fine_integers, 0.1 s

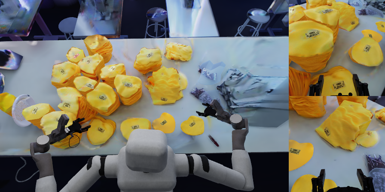R 407 -394 174, 59 60 -53, 75 -66 10, 70. L 281 383 253, 59 -66 -46, -73 -68 6, 64. Camera -110 5 1309, 48 0 -88, -1 -100 -1
40680,-39369,17436,-22516,-10933,-13004,7020,28116,38265,25309,21788,-8998,12822,6362

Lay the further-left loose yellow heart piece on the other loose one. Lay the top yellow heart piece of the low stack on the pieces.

41567,-38330,15611,-21284,-12862,-12673,7020,28913,36438,21198,21866,-10141,10610,5816
